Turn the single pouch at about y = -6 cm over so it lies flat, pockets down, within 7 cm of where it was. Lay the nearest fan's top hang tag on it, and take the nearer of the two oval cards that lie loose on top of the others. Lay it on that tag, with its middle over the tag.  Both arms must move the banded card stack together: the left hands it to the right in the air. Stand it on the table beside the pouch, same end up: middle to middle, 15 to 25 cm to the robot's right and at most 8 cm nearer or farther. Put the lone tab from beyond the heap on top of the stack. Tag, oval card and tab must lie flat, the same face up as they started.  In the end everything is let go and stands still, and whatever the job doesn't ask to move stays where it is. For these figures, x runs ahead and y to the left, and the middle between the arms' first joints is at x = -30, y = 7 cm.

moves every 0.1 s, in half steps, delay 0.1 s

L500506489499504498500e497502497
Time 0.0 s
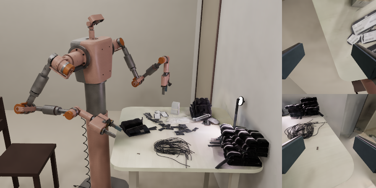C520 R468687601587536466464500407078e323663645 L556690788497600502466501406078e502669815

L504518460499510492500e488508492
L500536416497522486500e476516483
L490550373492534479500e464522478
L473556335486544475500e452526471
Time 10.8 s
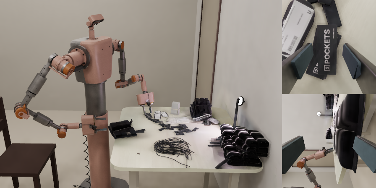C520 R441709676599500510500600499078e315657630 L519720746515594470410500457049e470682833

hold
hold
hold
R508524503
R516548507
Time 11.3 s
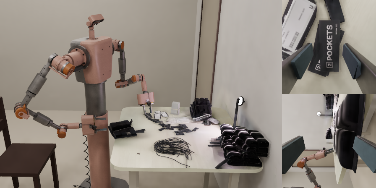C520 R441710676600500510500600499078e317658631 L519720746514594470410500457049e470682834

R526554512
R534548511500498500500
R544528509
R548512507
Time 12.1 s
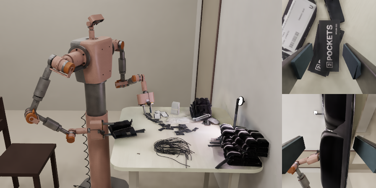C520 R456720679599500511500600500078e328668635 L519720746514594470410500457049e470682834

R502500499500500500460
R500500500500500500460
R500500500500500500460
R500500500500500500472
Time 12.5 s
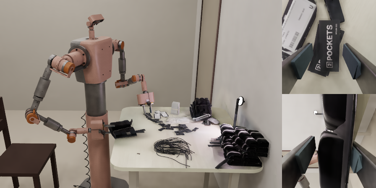C520 R456720679599501511499600499031e328668635 L519720746514594470410500457049e470682834

R500498500500500500485
R500498500500500500491
R500498500500500500492
R500500500500500500492
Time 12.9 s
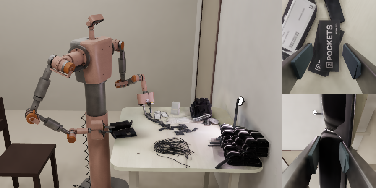C520 R456721679599501511499600499024e327668635 L519720746514594470410500457049e470682834

R500476500484500498490
R501452502466500496490
R500432504462500495490
R500426504462500495490
R500424504462500495490
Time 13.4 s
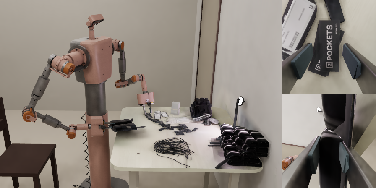C520 R456709680599500511503596473024e322664637 L519720746514594470410500457049e470682834

R500426504462500495490
R500432504462502495490
R500436506462502495490
R500450504462500495490
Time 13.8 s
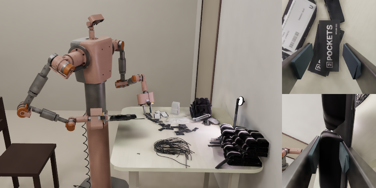C520 R456695681599500511506584446024e316658641 L519720746514594470410500457049e470682834

R499464503462500495490
R498482501431500494490
R500494500402500490490
R501500497392502488490
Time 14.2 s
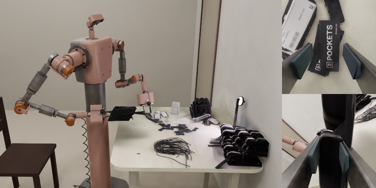C520 R456690682599500512510546412024e312654648 L519720746514594470410500457049e470682834

R501500497391502488490
R499500498391502490490
R499498498393500490490
R499500498392500488490
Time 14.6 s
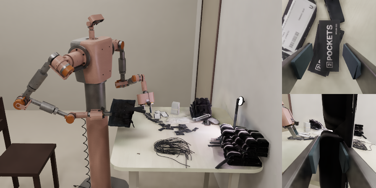C520 R456691682599500511511465407024e311651658 L519720746514594470410500457049e470682834

R501500497391500488490
R501500497440502493490
R501498497487502499490
hold
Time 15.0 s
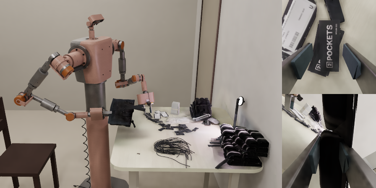C520 R456690682599500511507425434023e311648666 L519720746514594470410500457049e470682834

hold
hold
hold
R499512503484500498490
R499524503466500496490
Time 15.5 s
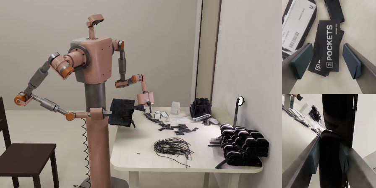C520 R457690682599499511506423437024e312648667 L519720746514594470410500457049e470682834

R500544504460500496490
R501558504463500497490
R502566506464500497490
R502572506466500496490
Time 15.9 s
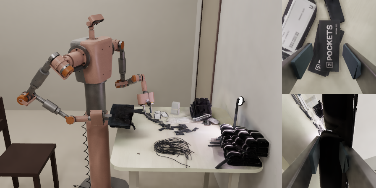C520 R456703683599500512504406465023e317651673 L519720746514594470410500457049e470682834

R501554504478502498490
R503554501476502499490
R501564504466500496490e532530499
R501548502478500498490e521526488
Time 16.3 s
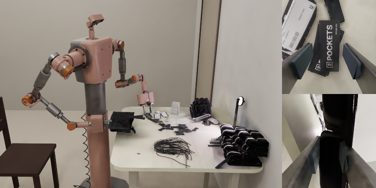C520 R456714684599500511502401484024e322655676 L519720746514594470410500457049e470682834

R502538499480500499490
R501542502467500498490
R501530502478500498490
R502510499
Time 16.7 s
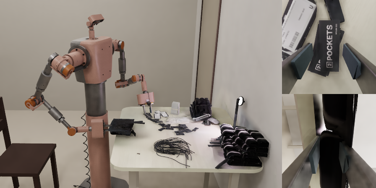C520 R456721685599501511501400500024e327658676 L519720746514594470410500457049e470682834

R500502500500500500532
R500500500500500500532
R500500500500500500516
hold
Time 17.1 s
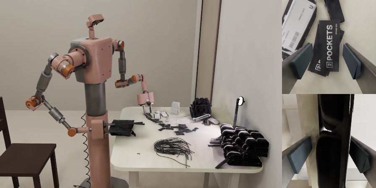C520 R456721685599500511500400500055e327659676 L519720746514594470410500457049e470682834

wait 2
R480500497
R455500496
R448498494e465482477
R453496494e467484474
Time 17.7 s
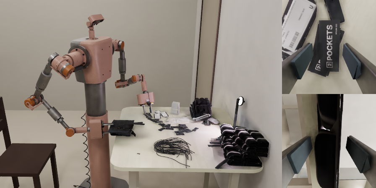C520 R450720683599499511499400501055e324657675 L519720746514594470410500457049e470682834

R472498500500500500460
R490500502500500500460
R498500501500500500464
R500500500500500500481
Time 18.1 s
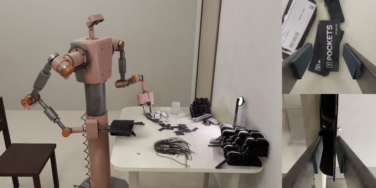C520 R446720683599500511500400501002e321655673 L519720746514594470410500457049e470682834

hold
hold
hold
hold
R529500502
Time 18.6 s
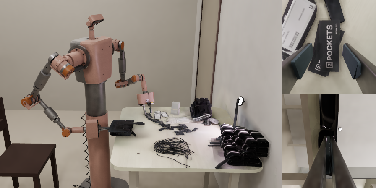C520 R447720683599500511500400501000e323657673 L519720746514594470410500457049e470682834

R555500505
R569498508
R574496508
R550496507e522524485
